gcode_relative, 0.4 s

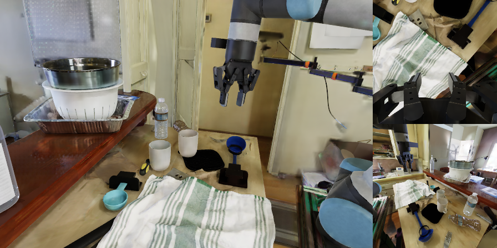R 364 -32 334, 5 7 -100, -81 -58 -8, 44. Camera 370 631 520, 16 -91 -38, -98 -19 4

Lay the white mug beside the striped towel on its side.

G91 G1 X61.3 Y-43.3 Z-55.3 A8.8 B-0.5 C-26.0 S44.2
